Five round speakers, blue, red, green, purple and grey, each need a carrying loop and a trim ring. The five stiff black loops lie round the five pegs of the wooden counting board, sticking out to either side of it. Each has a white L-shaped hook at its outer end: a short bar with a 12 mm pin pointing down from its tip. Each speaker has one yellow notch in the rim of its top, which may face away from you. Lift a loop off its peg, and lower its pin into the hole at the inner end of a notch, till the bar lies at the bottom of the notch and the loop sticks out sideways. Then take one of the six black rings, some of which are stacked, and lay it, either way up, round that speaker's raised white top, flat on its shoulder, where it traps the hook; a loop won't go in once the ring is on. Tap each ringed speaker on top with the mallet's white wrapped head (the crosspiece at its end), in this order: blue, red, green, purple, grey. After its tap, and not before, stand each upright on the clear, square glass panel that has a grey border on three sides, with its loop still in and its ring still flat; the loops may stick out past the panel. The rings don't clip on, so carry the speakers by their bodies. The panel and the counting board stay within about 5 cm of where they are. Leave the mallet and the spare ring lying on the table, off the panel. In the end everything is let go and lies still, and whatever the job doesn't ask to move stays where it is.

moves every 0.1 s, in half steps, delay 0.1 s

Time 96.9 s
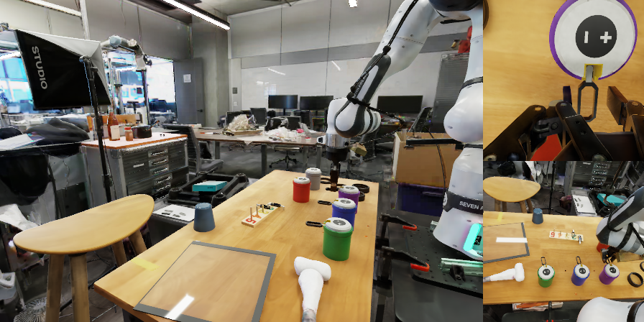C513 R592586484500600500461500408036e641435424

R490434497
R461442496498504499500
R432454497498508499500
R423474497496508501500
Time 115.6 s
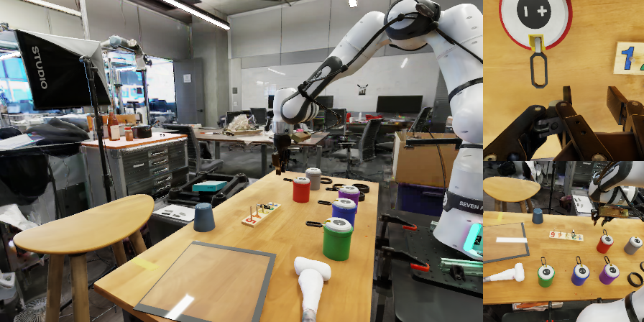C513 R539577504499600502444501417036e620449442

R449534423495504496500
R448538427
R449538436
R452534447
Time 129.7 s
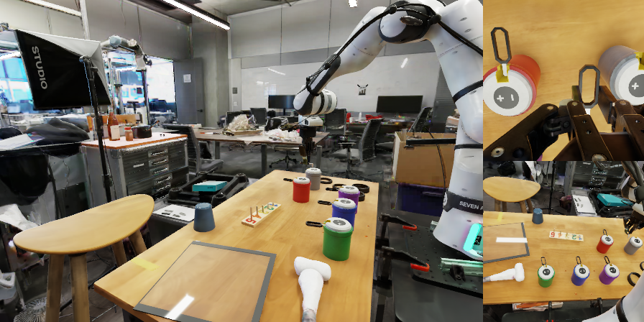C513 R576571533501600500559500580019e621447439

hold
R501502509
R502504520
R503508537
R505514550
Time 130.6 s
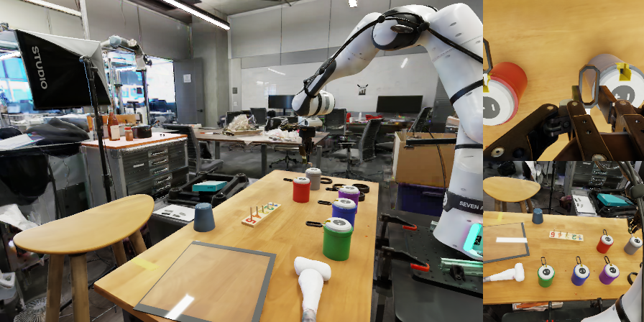C513 R578573542501600500559499581019e618452444

R500518561
R500518554
R498516546
R497514537
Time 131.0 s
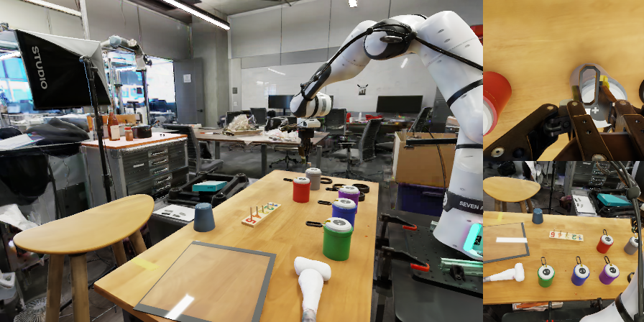C513 R579575550501600500559499581019e616456449

R497512530
R495510523
R495510522
R496510520
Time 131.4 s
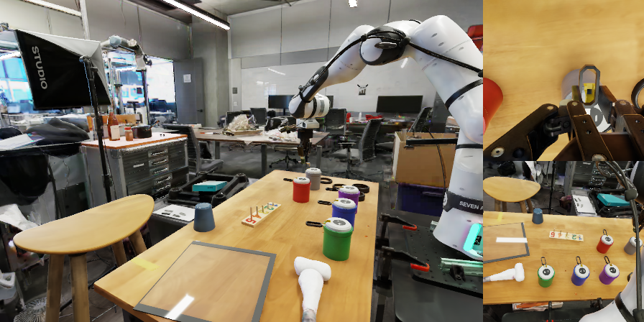C513 R579576552502600501559499581019e615459451

R498510520
R498510520
R497508516
R496508511
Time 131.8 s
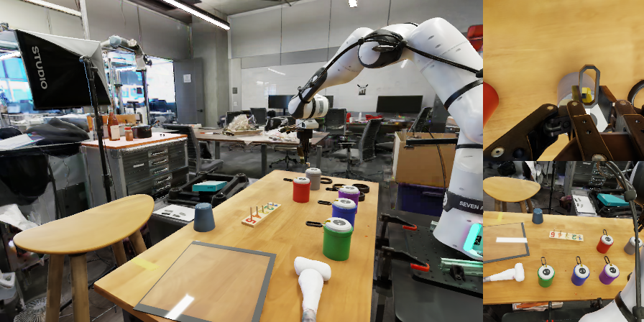C513 R579576555502600501559499581019e615460452

R498506508
R496506505
R497506503
R497506503
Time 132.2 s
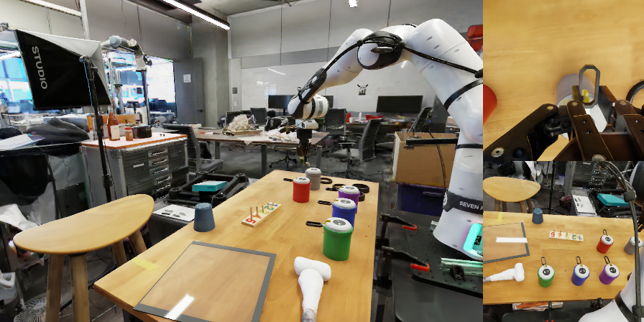C513 R578576555502600500559499581019e615461453

R499504504
R501502503
hold
hold
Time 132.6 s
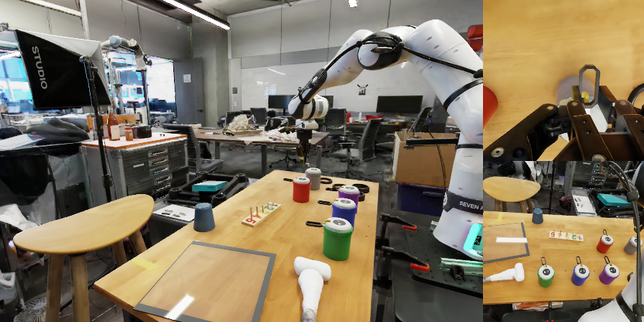C513 R578577556500600500559500581019e615461454

hold
hold
hold
hold
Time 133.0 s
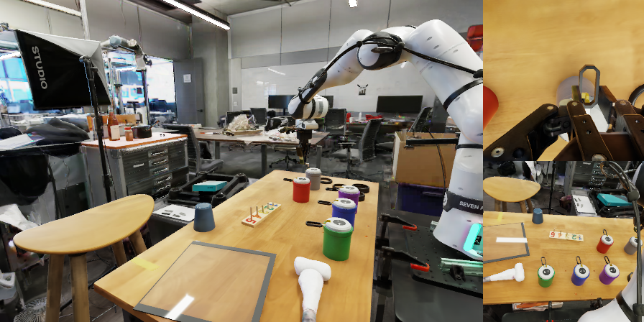C513 R578577556500600500559500581019e615461454

hold
R502502501
R502506501
R501512503
R499518504
R498520506
R498522508
R498522508
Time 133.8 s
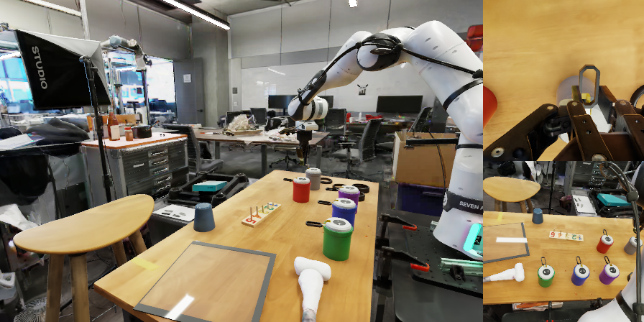C513 R579579555501600499559500581019e615462454

R496520507
R495518509
R494518511
R494518511
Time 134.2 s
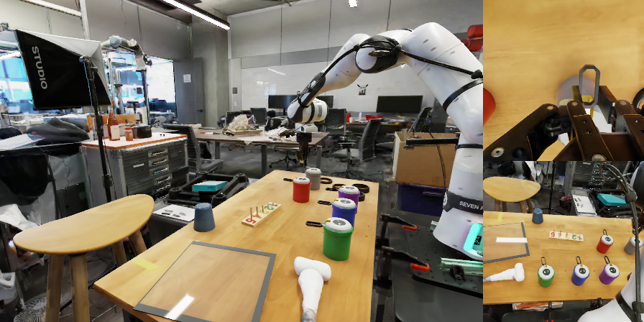C513 R579582555502600498559500581019e614464455

R497518510505500504490
R497518510505500504490
R498520508
R498520506
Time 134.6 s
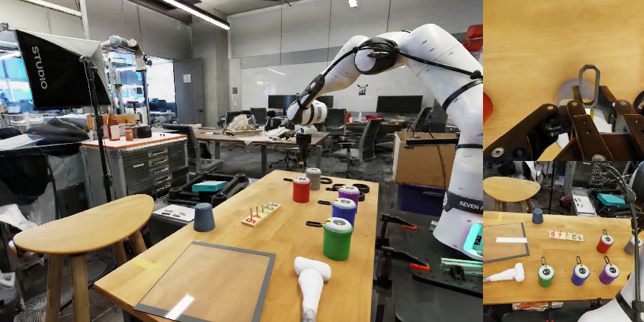C513 R579584555502600499558500581019e614465456

R499520504
R499518502
R500518500
R500514500
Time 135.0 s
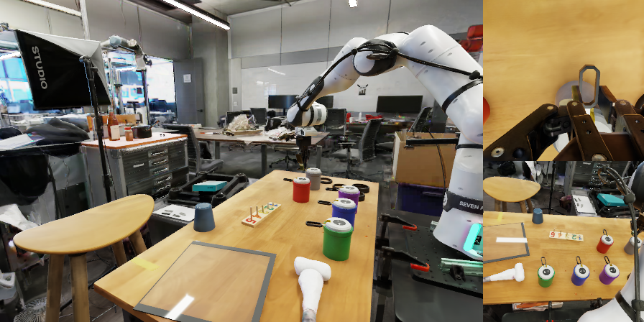C513 R579586555502600499558500581019e613465456

R500510500
R500506500
R500506500
R502504501
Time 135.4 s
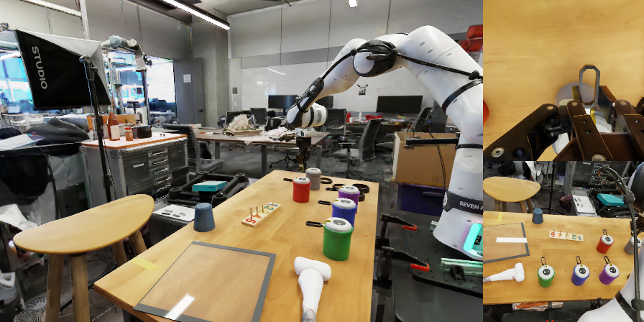C513 R578587556502600500558499581019e613466456

hold
hold
R501500496
R502500494
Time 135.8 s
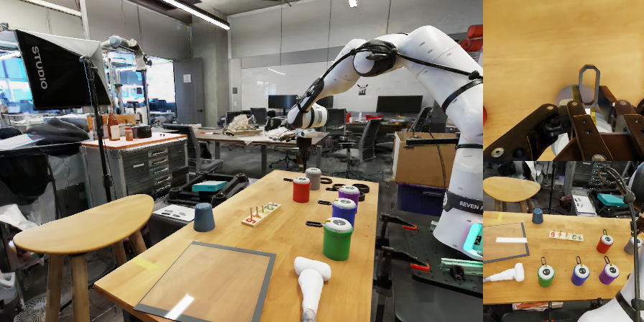C513 R578587556500600501559499581019e613465456

R502500494
R502500494
R502500494
R501500496
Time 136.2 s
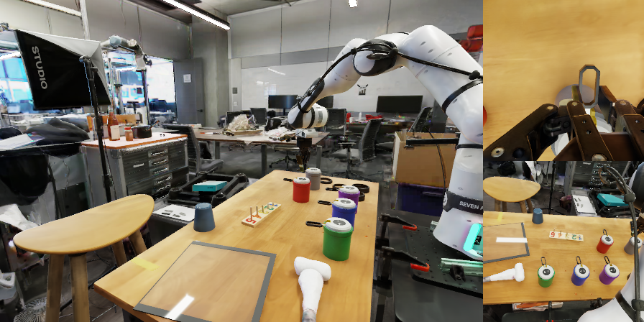C513 R579587556500600501558499581019e613465456

hold
hold
R499500497498500499518
R499500497498500499518
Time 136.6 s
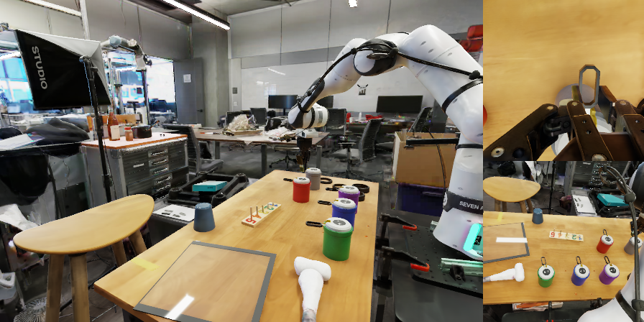C513 R579587556500600501558499581019e613465456

R499500497498500499518
R500496500498500499509
R499494504
R499494504
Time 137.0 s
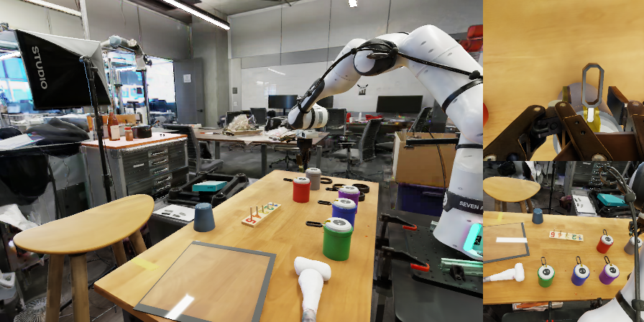C513 R579588555500600500558500581036e613465456

R499494504
R499494504
R498494506
R498496506
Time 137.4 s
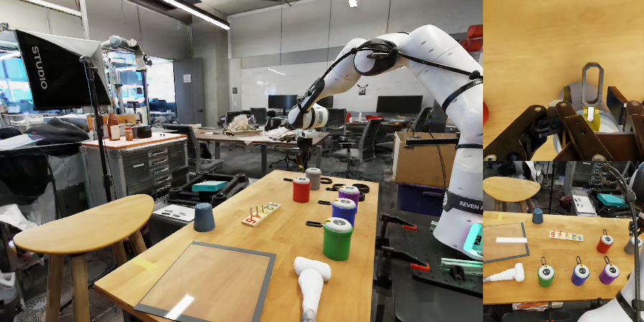C513 R579587555500600500558500581036e614465456

R499498504
hold
hold
R504490501
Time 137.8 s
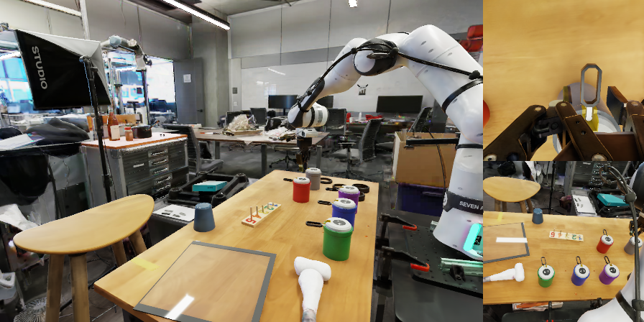C513 R578586555500600499558500581036e614464456

R506478500500498500500
R528462496502490501540
R549448490502482501540
R578456480501476498540
R598468470501474498533
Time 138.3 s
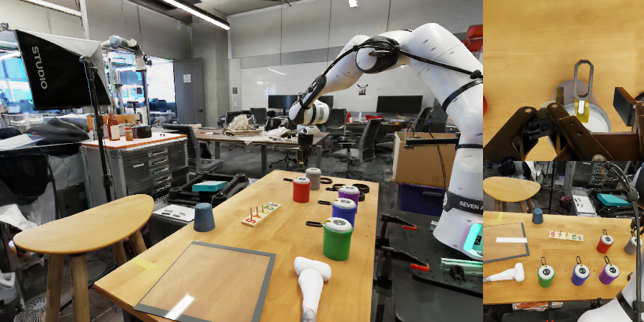C513 R582581557499600500553500585058e617462455

R604482462499472497524
R608494459501472498514
R607500460503470499505
R604502462504470499500
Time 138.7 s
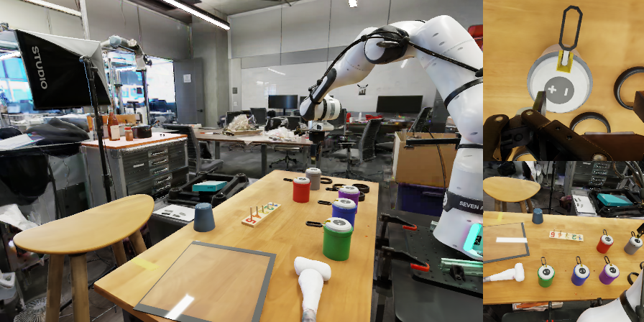C513 R597580553499600498541502591082e623456454

R577500468505478497500
R575506469505478497500
R577514470507476498500
R587522471506472500500
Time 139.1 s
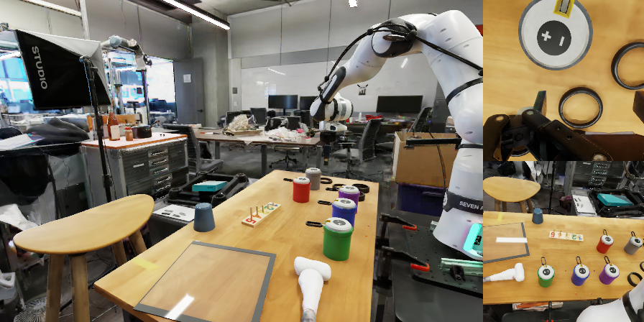C513 R608581550499600498530502595082e627453453

R573518475504478499500
R573520475504478499500
R573522475506476500500
R580528473506472500500
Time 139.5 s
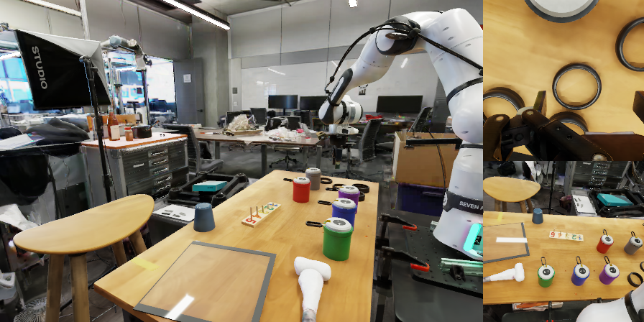C513 R622585548500600498517502598082e631451453

R562522476504480499500
R565524474504478499500
R567524475506476502500
R576528472506472502500
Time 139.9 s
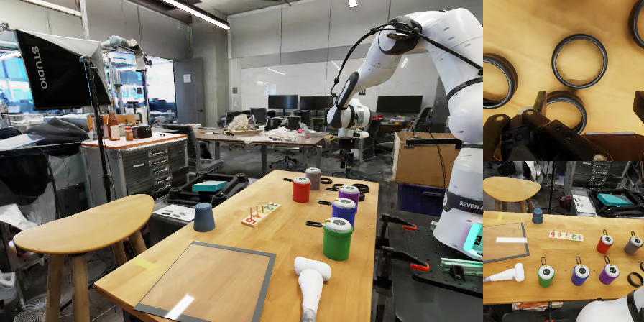C513 R632590546501600498506502600082e635451454

R560520475506480502500
R562522476506480502500
R562522476506478502500
R562524476506476502500
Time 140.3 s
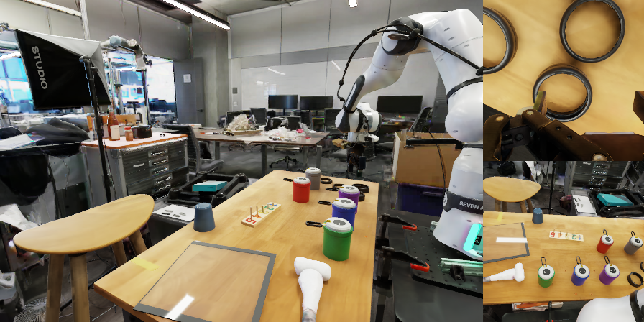C513 R642593543501600498496502600082e638451456

R564528476504478501500
R559530479504480501500
R550530482506482502500
R537536489506484502500
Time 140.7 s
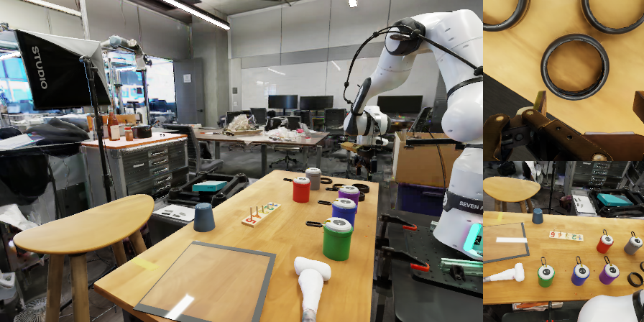C513 R652596540500600498485502599082e642452457

R526538491506488500500
R516538495504490499500
R510534495504494499500
R507532498504496499500
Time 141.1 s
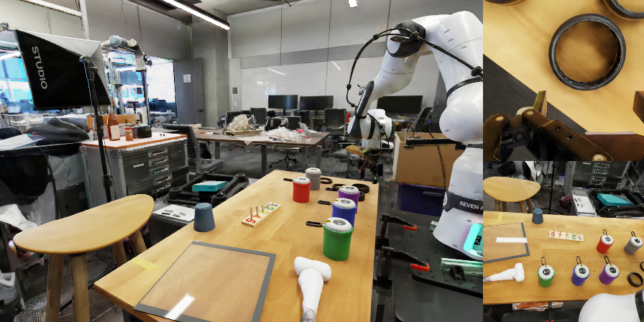C513 R655601539500600498480502598082e644453459

R506530500
R506526500
R506526502
R506526502
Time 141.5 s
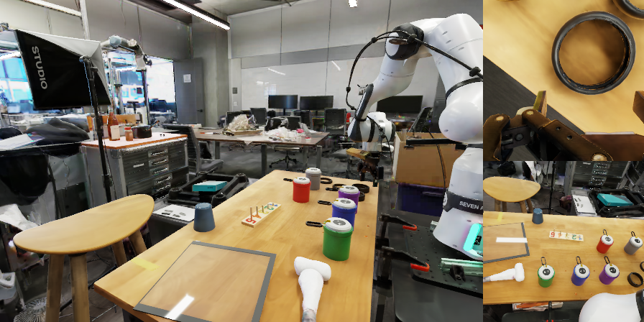C513 R655604539500600498479502598082e644454461

R505520504
R505516504
R505512506
R503510505
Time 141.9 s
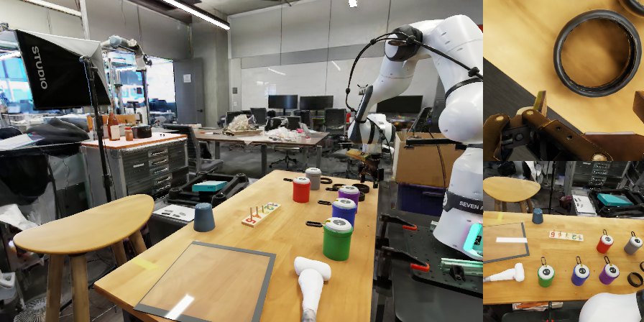C513 R656605538500600498479502598082e644455461

R503508505
R503508503
R502506501
R503504499
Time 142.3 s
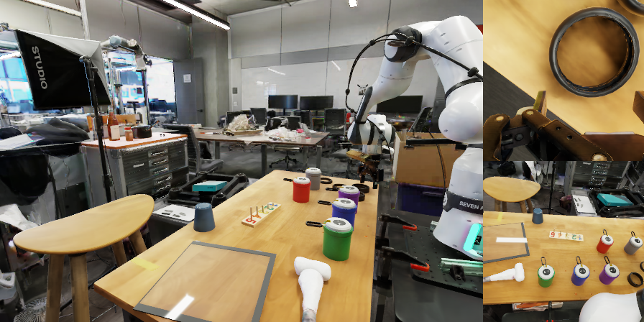C513 R656606539500600500479500598082e644456462

hold
hold
hold
hold
R499498497
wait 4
R492498504500494500500
R487500508500486500500
